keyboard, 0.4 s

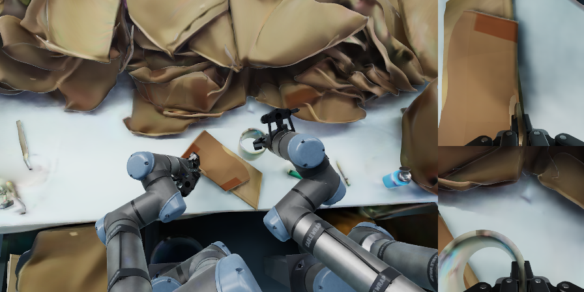R 183 950 325, -14 90 41, 95 0 31, 9. L -44 1058 236, 44 88 15, -55 40 -73, 9. Camera 1096, 3 95 30, 100 -3 0

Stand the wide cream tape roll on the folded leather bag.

R> a53 r3 s29 i1 q13 j1 x9 L> x9
